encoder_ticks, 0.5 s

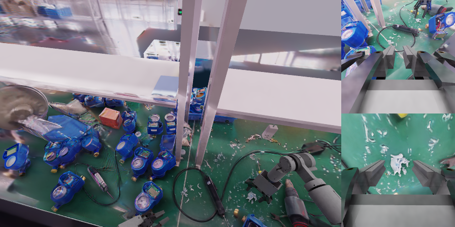R joints 96 -74 -84 -80 23 86 61, 415 -457 31, 1 0 -100, -79 -61 -1, 60. L joints 85 83 -3 -99 43 59 -70, 278 24 176, 47 -60 -64, -79 -62 1, 17. Torso joints 88. Base. Camera 106 -2 954, 71 -1 -71, 0 -100 1
3137,1206,1093,1135,2314,3027,2747,60,3013,2988,2015,916,2534,2716,1256,17,88,0,0,2048

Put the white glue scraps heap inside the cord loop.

3139,1195,1089,1175,2305,2991,2748,62,3013,2988,2015,916,2534,2716,1256,19,88,0,0,2048
